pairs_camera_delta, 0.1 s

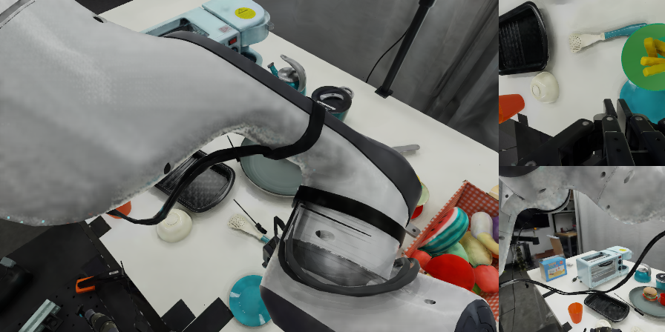R 38 172 543, -37 12 92, 57 81 13, 9. Camera 688, 0 -59 -81

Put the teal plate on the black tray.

position x=+13 y=+39 z=-8 rotation rx=+2.3 ry=+1.8 rz=+4.1 grip=+1
